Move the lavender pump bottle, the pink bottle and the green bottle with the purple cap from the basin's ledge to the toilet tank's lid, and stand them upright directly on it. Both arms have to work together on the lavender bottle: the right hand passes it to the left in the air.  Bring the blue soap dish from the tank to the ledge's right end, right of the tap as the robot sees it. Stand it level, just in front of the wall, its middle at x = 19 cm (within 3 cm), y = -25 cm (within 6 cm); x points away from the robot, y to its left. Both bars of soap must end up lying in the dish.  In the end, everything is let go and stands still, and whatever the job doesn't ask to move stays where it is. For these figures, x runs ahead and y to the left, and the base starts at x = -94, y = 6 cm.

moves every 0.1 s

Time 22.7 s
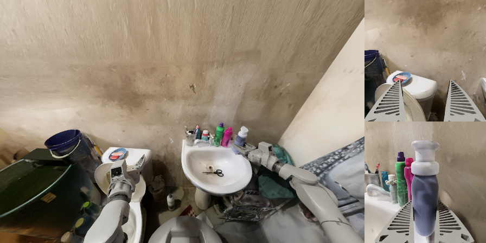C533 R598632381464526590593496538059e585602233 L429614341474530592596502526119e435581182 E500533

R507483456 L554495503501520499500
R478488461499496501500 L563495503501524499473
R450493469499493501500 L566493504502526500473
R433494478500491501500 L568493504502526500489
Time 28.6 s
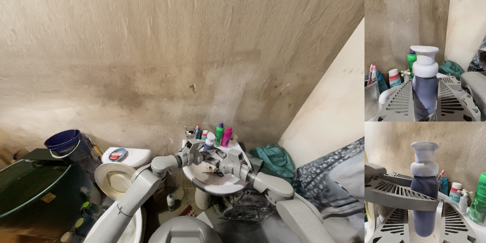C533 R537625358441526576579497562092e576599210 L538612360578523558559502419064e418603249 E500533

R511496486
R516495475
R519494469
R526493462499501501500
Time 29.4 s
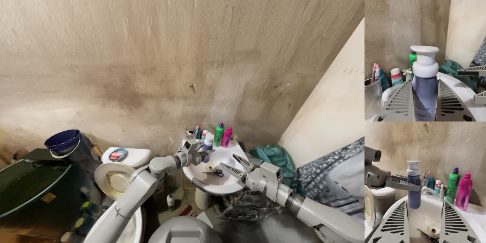C533 R563618336452525584586496551092e572586188 L535613360577523559560503420064e416602246 E500533

R558505471499517501500 L470499497500495500500
R554505476499517500500 L460500495500493500500
R550506478499516500500 L454500494500492499500
R540504482499513500500 L444502492500491499500
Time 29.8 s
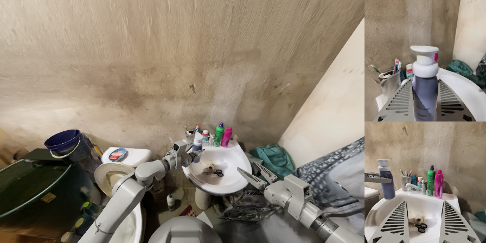C533 R582619327471525592595496531092e563580180 L517612359571523567568503427064e411599234 E500533

R535504484499511501500 L438502491500490500500
R526503488499508501500 L434503490499489500500
R519503491499506500500 L433503489499488499500
R510503494 L432503490499488500500
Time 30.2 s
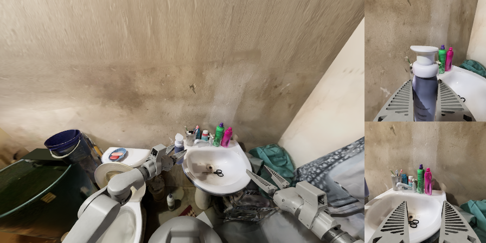C533 R591620324480526595598497521092e559578178 L490612357559523578579503439064e406592215 E500533

R504501497 L432503491499489500500
R501501498 L432502493499489499500
R501501498 L433502494500489499500
R501502498 L433502496500488499500
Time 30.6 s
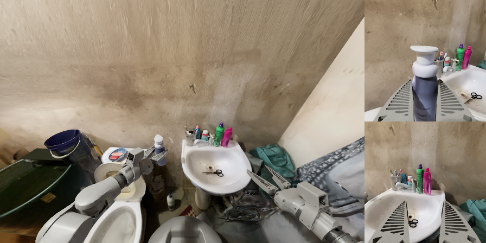C533 R591620323480526595598497521092e558578178 L462612356545523586588503453064e406585201 E500533

R501501498 L431503498499488499500
L431502500499488499500
L431501502500489500500
L431501504500489500500
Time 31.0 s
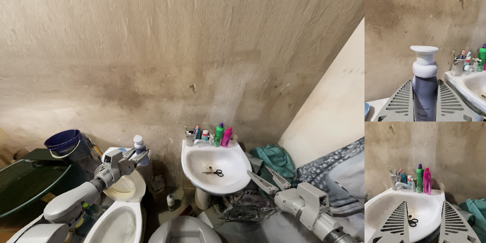C533 R591620323481526595598497521092e558577178 L437613356532523592594503466064e407581195 E500533

L430500506500488499500e508504497
L431499508501488499500e507507502
L430500509501488499500
L430499510500488500500
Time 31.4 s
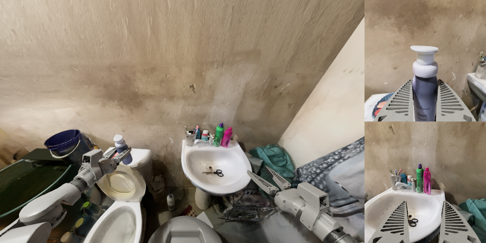C533 R591620323481526595598497521092e558577178 L405613359514523596599503485064e409583196 E500533

L430498512500488500500
L430498513500488500500
L429498513501488499500
L429498515501488499500
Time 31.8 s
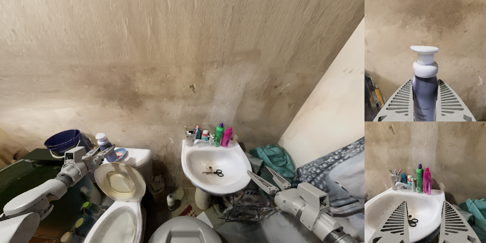C533 R591620323481526595598497521092e558577178 L378614364498523597600502501064e406586203 E500533

L429499517500488500500
L439503532500491500500
L447506545501492500500
L465510558501495500500e486512562
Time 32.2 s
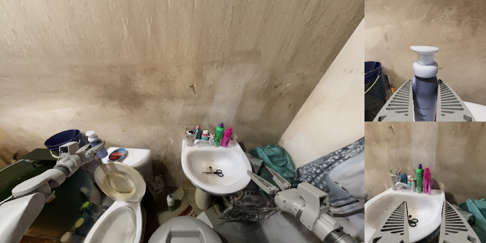C533 R591620323481526595598497521092e558577178 L356618377486525596599502513064e401589218 E500533

L479509564
L489512557
L490516547
L493521531
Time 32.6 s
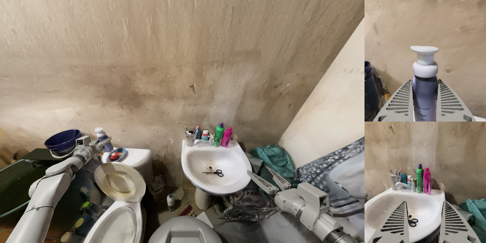C533 R591620323481526595598497521092e558577178 L352627396486524596599502514064e398592238 E500533

L495520520
L496516511
L498511508
L499503505
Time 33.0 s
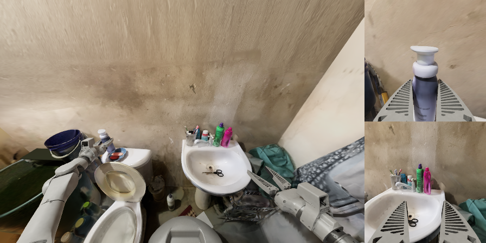C533 R591620323481526595598497521092e558577178 L350634400485524596599502515064e398592245 E500533

L501499503
L501497502
L501498501
L501498501
L501498501
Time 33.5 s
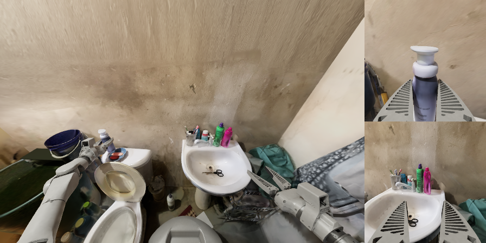C533 R591620323481526595598497521092e558577178 L350634400485523596599502515064e398592245 E500533

hold
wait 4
L500503500
L500507500
L500509500
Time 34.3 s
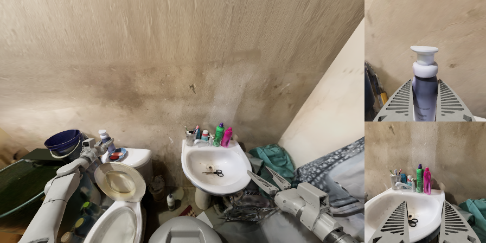C533 R591620323481526595598497521092e558577178 L350636401485523596599502515064e399592246 E500533

L500508500
L499506500
L499505500
L500504500
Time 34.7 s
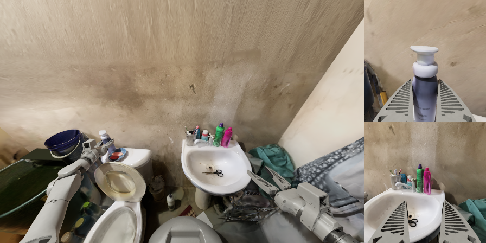C533 R591620323481526595598497521092e558577178 L350637401485522596599502515064e399592247 E500533

L500503499
L500503499499500500523
L501503499499500500523
L500503499500500500515
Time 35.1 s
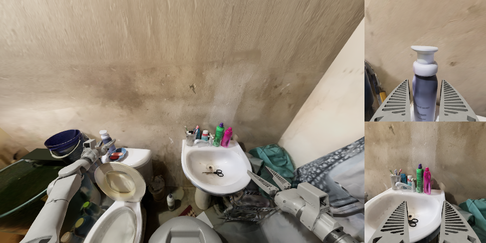C533 R591620323481526595598497521092e558577178 L350637401485523596599502514084e399592247 E500533

L500502499
hold
hold
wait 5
L501498492
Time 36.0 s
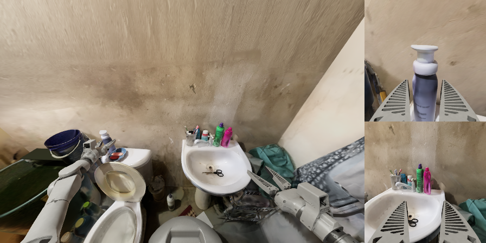C533 R591620323481526595598497521092e558577178 L351638401486522596599502514084e399593246 E500533

L502496484
L502494472
L504493463
L518491458499501499500
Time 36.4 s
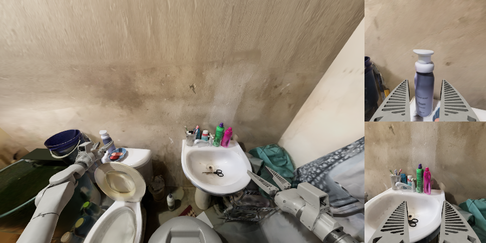C533 R591620323481526595598497521092e558577178 L353633390486521597599503514084e401593235 E500533

L531490456499502499500
L549490464499504499500
L562490473500505499500
L569489479500506499495
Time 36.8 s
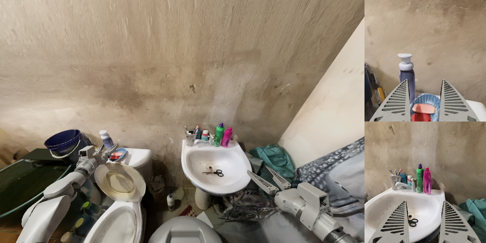C533 R591620323481526595598497521092e558577178 L374627379492521598600502507084e406593217 E500533

L568489479500506499495
L567488479500506500490
L567489479500505500490
L567488479501505499490
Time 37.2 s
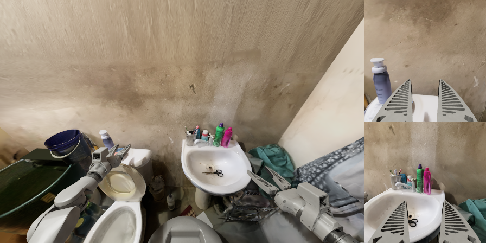C533 R591620323481526595598497521092e558577178 L402621371501519598600502499069e413592206 E500533

L566487479501506499490
L565486480501506500490
L565485482501505500491
L566485485501505500495
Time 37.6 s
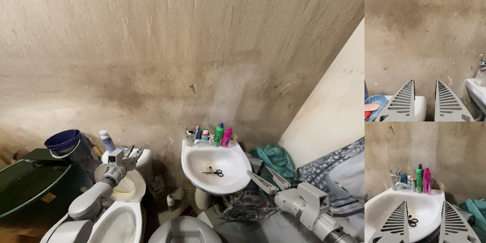C533 R591620323481526595598497521092e558577178 L430616364510518598599502490054e418590198 E500533

L566485487501506500500
L566486490500506500500
L566487492500506500500e512505500
L566487495501506500500e513509506
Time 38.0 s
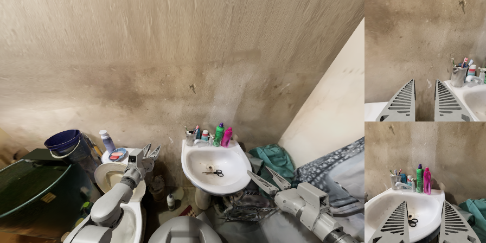C533 R591620323481526595598497521092e558577178 L458610360519516597598502480053e422591197 E500533

L566487498501505499500
L566487503501505500500
L566486506501505500500
L566486510501506500500
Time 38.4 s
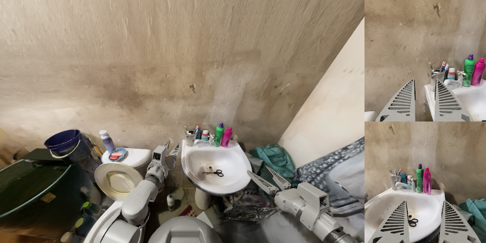C533 R591620323481526595598497521092e558577178 L487605360527515595596501472053e428597205 E500533

L565486512502506500500
L565487515502505500500
L566488516501505500500
L566487516501505500500
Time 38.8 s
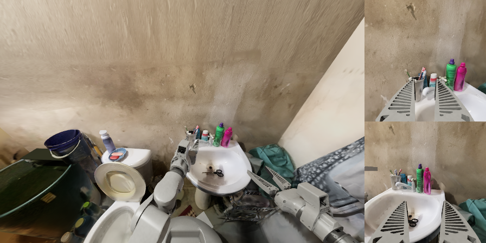C533 R591620323481526595598497521092e558577178 L515600364536513593593501464053e438604219 E500533

L565486517502506500500
L566487518502506500500
L566488519502505501500
L561493526501504501500
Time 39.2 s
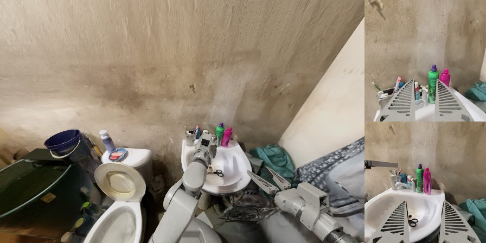C533 R591620323481526595598497521092e558577178 L542596370543511589590502456053e450607236 E500533

L554497532501503500500
L540501535
L532502535e513494546
L519503531e503494541
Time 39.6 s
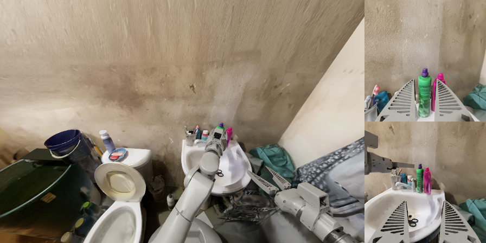C533 R591620323481526595598497521092e558577178 L557598383545511589589502454053e459606252 E500533

L512502526
L506500514
L500499507
L497499503
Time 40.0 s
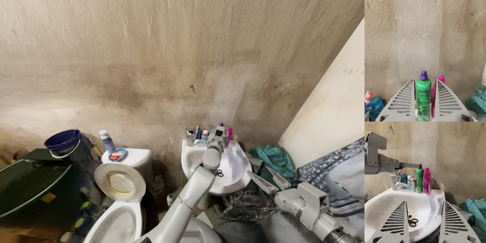C533 R591620323481526595598497521092e558577178 L560599387545511588589503454053e460604258 E500533

L497500502
L498500502
L498501502
L498500502
hold
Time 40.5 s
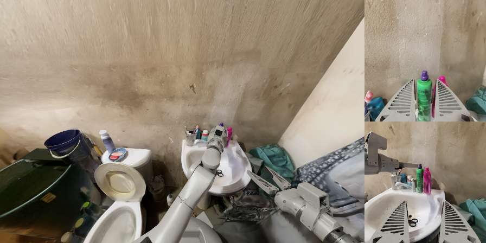C533 R591620323481526595598497521092e558577178 L560599387545511589589503454053e460604259 E500533

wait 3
L502502506
L505503512
L509502519
L511502522e499491531
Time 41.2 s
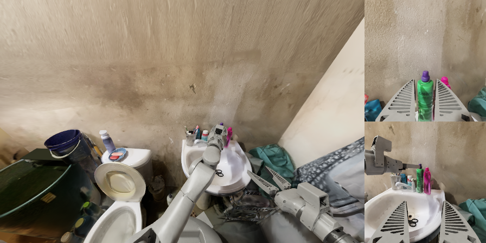C533 R591620323481526595598497521092e558577178 L562601393545511589589502455053e461603263 E500533

L513501525e499489536
L513500527
L513500524
L511499520
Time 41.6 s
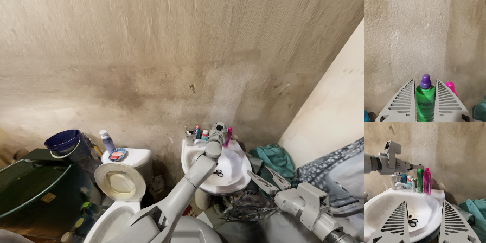C533 R591620323481526595598497521092e558577178 L566602402545511589589502455053e462598275 E500533

L508499514e498489523
L506498510e494491521
L502498506501501501495
L501498502501501501495
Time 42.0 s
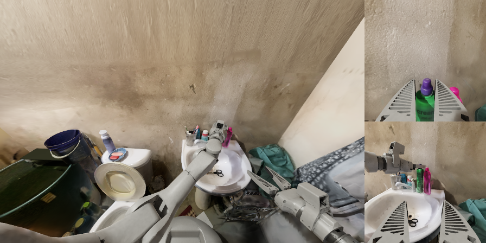C533 R591620323481526595598497521092e558577178 L567602406545511589589502455049e462595281 E500533

L502500498500501500490
L504500498500501500490
L504500498500501500490
L503501498500501500490
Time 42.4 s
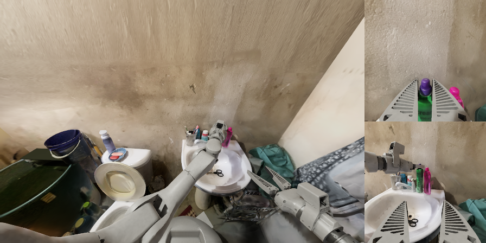C533 R591620323481526595598497521092e558577178 L567602406545511589589502454033e462595281 E500533

L502500498500501500490
L501500499500500500490
L501500499500500500495
L501500499500500500495
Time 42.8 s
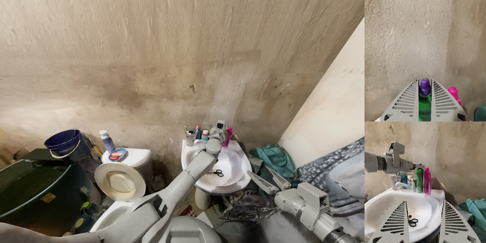C533 R591620323481526595598497521092e558577178 L568602406546511588589502454031e461595281 E500533

L500500500500500500495
L500500500500500500505
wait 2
L499495496
L499491492
L499487483
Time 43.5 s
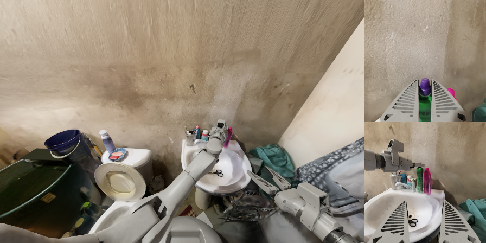C533 R591620323481526595598497521092e558577178 L568599403546511588589502454031e461596279 E500533

L498485475e491507492
L494481465e488510487
L490479460
L472486457500497500500
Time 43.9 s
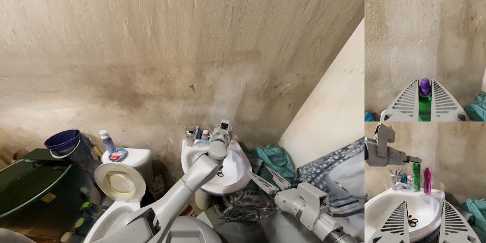C533 R591620323481526595598497521092e558577178 L565591389545510588589502454031e456600273 E500533

L455493457500495501500
L442501460500494501500
L437504463499494501500
L432507471499494501500
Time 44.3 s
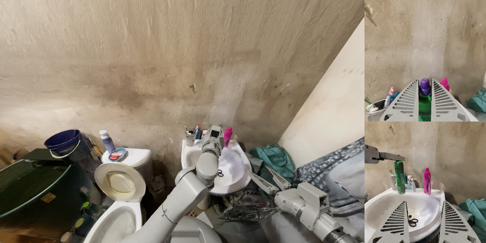C533 R591620323481526595598497521092e558577178 L544589374539510592592502461031e444606257 E500533

L428506478500494501500
L427506485500494501500
L428505489499494500500
L430503494500494500500
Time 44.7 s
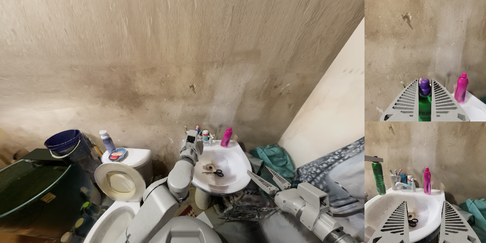C533 R591620323481526595598497521092e558577178 L515590370530511595595503470031e427606242 E500533

L430503496500495500500
L431503497500495500500
L432503497500495500500
L433504499499495500500
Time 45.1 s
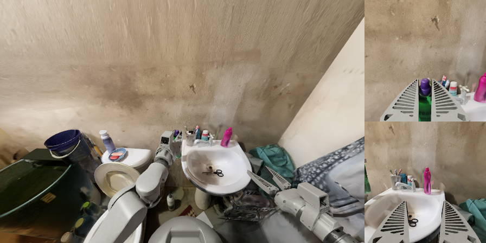C533 R591620323481526595598497521092e558577178 L486591371522511597597502478031e413600228 E500533

L432504501499495500500e482482463
L433504503500495500500e487484466
L433506505500495500500
L433508510500495500500
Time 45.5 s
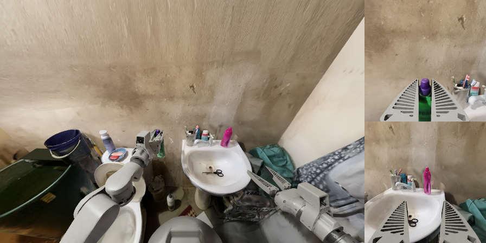C533 R591620323481526595598497521092e558577178 L458592373515511598599503485031e407594217 E500533

L433508513500494500500
L434508518500494500500
L435508522500494500500
L436507528500494500500
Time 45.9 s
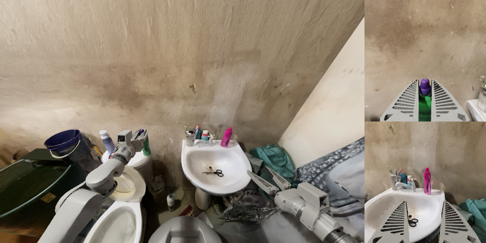C533 R591620323481526595598497521092e558577178 L431597381506512599600503494031e404591216 E500533

L437506532501494499500
L439507534501495500500e498507525
L441507533501495500500
L449512529501496500500
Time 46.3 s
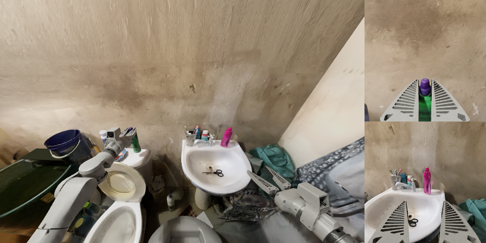C533 R591620323481526595598497521092e558577178 L411601392500512599600502500031e403593224 E500533

L456516524501497500500
L467518517
L474517513
L483513508
